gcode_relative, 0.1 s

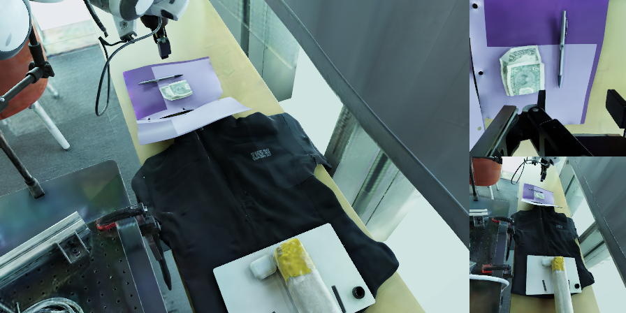R 528 604 165, 3 23 -97, -1 97 23, 66. Camera 388 -301 862, 22 55 -81, 93 -37 0

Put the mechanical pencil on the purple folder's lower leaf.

G91 G1 X0.0 Y0.0 Z0.0 A0.0 B0.0 C0.0 S66.3
